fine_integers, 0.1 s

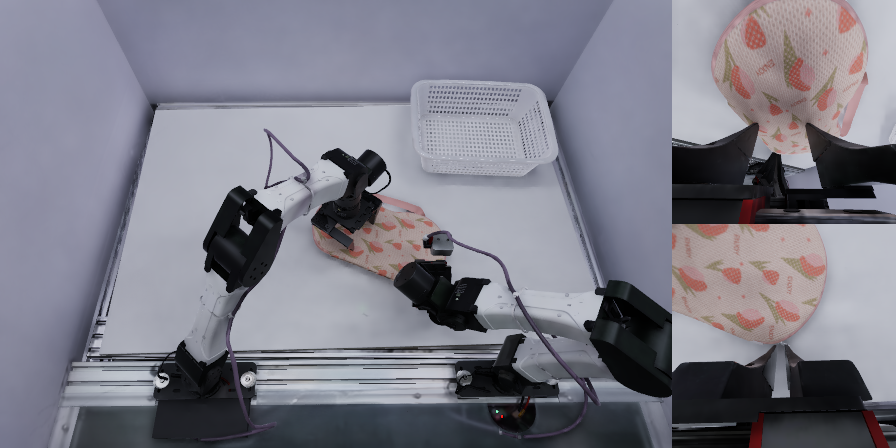R 190 -152 33, 69 -1 -72, -1 -100 -1, 14. L 318 -13 58, 13 -2 -99, 79 -60 11, 78. Camera -167 42 954, 49 0 -87, -1 -100 0
19011,-15218,3297,29127,-244,11751,1379,31841,-1331,5831,27448,13678,1628,7841

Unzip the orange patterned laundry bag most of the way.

20114,-18120,3193,29897,3812,11654,0,30742,5,3394,28431,13905,1395,7818
